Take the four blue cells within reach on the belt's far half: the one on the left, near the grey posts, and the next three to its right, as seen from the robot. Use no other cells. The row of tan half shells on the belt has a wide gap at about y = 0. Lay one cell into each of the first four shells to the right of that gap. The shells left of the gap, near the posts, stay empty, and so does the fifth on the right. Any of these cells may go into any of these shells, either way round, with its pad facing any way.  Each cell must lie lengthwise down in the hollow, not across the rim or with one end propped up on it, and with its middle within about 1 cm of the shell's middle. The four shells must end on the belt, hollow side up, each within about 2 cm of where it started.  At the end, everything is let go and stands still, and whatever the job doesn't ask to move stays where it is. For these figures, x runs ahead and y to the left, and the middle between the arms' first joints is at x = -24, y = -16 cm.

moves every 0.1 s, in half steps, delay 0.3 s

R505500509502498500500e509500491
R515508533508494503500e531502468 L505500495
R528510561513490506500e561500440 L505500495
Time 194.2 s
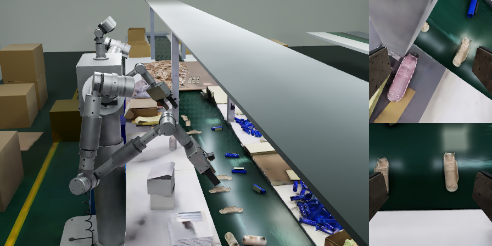C520 R529679592558581508513500401078e414671572 L480677807559580507559463429078e365665771

R533512578516486512500e593494418 L503498496
R531516575514486518500e617482404 L503498496
R530518559509490522500e630464396 L503500494
R530520533504496527500e636444397
R533520499498506528500e635426402
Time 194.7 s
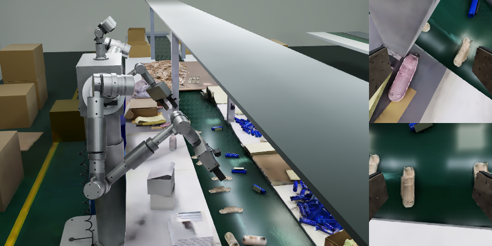C520 R535680607553582522520513403078e428670560 L480677807559581507560463429078e365665771

R537512469492516527500e624412413
R538502447488522525500e608408427
R537492439489522519500e581414441
R532488444490520513500e555430457
R520492460493514509500e532456474
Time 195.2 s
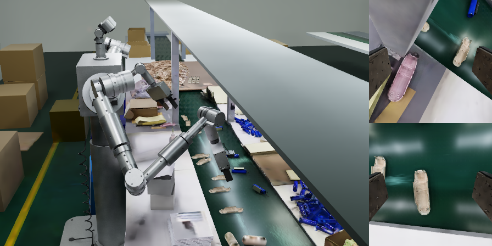C520 R543684611532592522511520403078e461655536 L480677807559581507559463429078e365665771

R507498479497506504500e510482489
R499502490
R499504494
R499504494
R499504494
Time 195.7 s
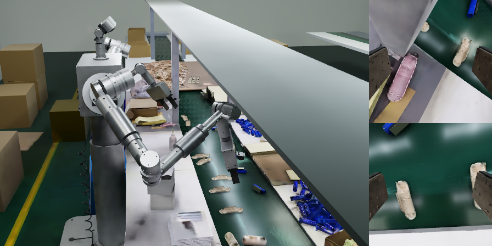C520 R549682602526595514498515401078e473641528 L480677806559581507559463429078e365665771

R499504494
R499502496
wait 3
R504504503500504502500e505502505
R513512508501512504500e516504514
R526518516501520506500e530508527
R537526522501530508500e545510539
R546532531501536510500e555510550
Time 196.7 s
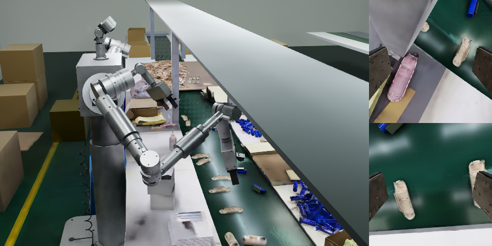C520 R549683602525596513494515401078e475642529 L480677806559581507559463429078e365665771

R551534536498540512500e564506562
R553534542495544509500e569500569
R554530544491546507500e570494573
R555522540489544504500e568488577
R553514538488542502500e564484576
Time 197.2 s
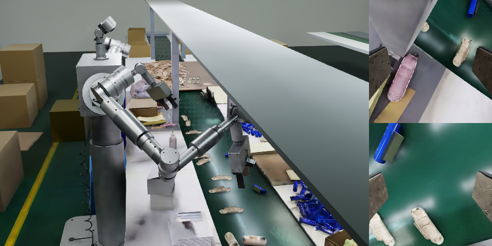C520 R561691609519598505460513409078e487643541 L480677806559581507559463429078e365665771

R548508533486540498500e558480573
R542500528486536496500e549478564
R535496521489530494500e539478554
R528494516491522495500e528482542
R517496509494512497500e516488527
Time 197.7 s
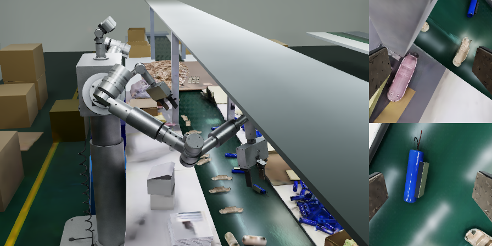C520 R574697618515598487426503433078e504640560 L480677806559581507559463429078e365665771

R508498503e507496509
hold
hold
hold
hold
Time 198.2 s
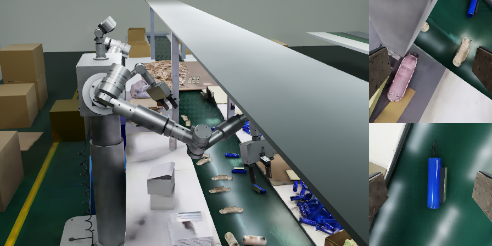C520 R579696620515597480417502444078e509636568 L480677806559581507559463429078e365665771

R496506499500500500495
R492516497500502500495
R492520497500502500490
R492520497498502500490
R494520499500502500490
R496520499500500500490
R496520497500500500490e489518508
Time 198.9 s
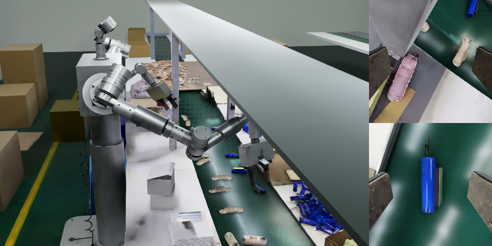C520 R578699619514597479416501446067e508638567 L480677806559581507559463429078e365665771

R498522500500500500490e486520510
R498522502500500502490
R498518502500500500493
R500512500500500500490
R500510498500500500490
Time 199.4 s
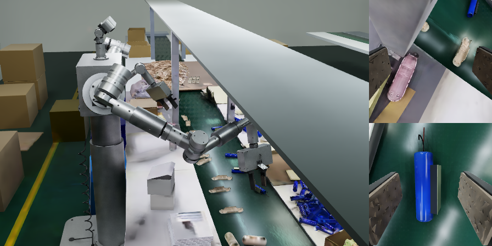C520 R577704619514597478416501446049e506641568 L480677806559581507559463429078e365665771

R500504500500500500490
R500500500500500500490
R500500502500500500490
R500500502500500500490
R500500500500500500490
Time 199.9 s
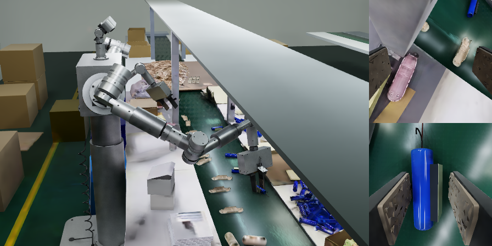C520 R577707619514597479416501446031e505642569 L480677806559581507559463429078e365665771

R500500500500500500495
R500500500500500500495
R500492500500500500495
R500484500500500500505
R500478500
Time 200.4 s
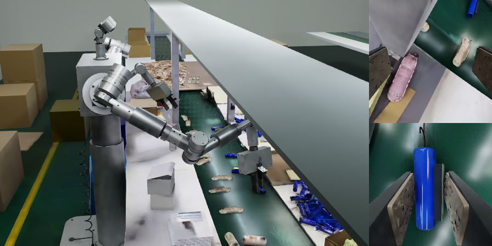C520 R577707619514597478416501446025e505642569 L480677806559581507559463429078e365665771

R500472500
R500476500
R502476500e499502506
R500474500e499502508
R500478500
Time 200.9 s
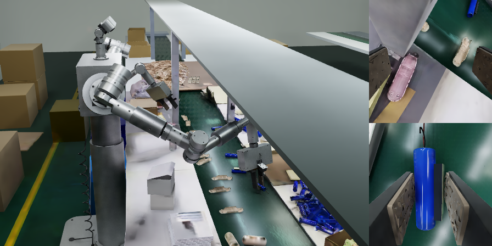C520 R577703619515597478416501446025e506641568 L480677806559581507559463429078e365665771

R500488500
hold
hold
hold
R500498502500494500500e499500494
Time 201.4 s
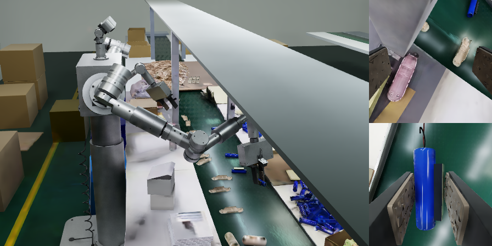C520 R577698619515596478416501446025e506641569 L480677806559581507559463429078e365665771

R497492506501480496500e497496477
R490486511503462492500e492492456
R477482517503446492500e487488439
R457486520499434494500e484484431
R432492522497426495500e479478424
R408500521496424497500e475474420
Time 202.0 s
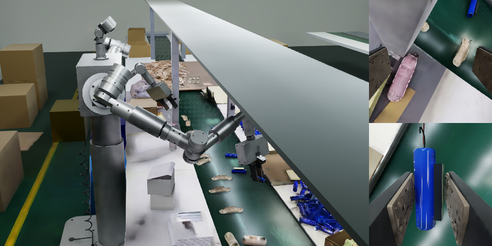C520 R575695622522596484430504429025e505639562 L480677806559580507559463429078e365665771

R389510516496424501500e471472421
R378516508495430505500e472472429
R380516503495440505500e474474442
R403514498495456505500e480480457
R440510497497474504500e487488476
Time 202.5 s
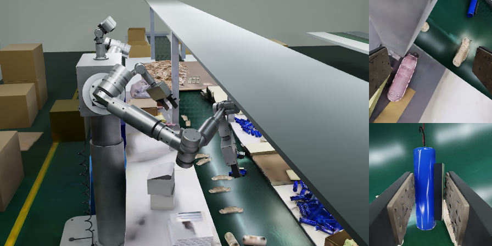C520 R552694628530595501494503400025e500633544 L480677806559580507559463429078e365665771

R478504497500490502500e494494489
hold
hold
hold
hold
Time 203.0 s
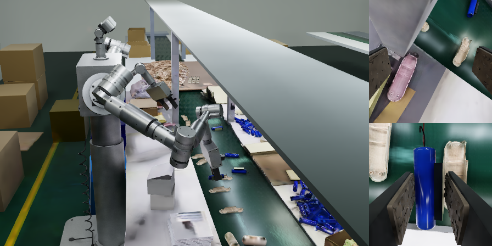C520 R534697628525596506523500403025e496629535 L480677806559580507559463429078e365665771

R503504492
R504506484
R502504488
R502504488500502500500
R504504486
R502506486
R502506488
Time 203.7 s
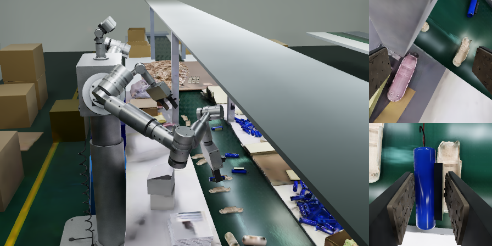C520 R534698626526596506523501403025e494629533 L480677806559580507559463429078e365665771

R501504490
R503504490500502500500
R501506490
R501504494
R501504496
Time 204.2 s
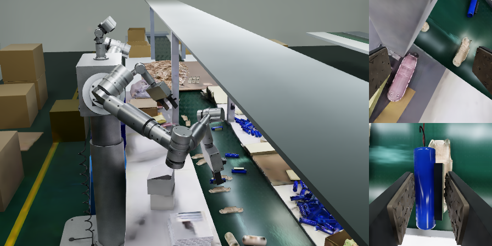C520 R535699623526596506522501402025e493628530 L480677806559580507559463429078e365665771

R501504494
R501504494
R501504496
R501504496
R501504496
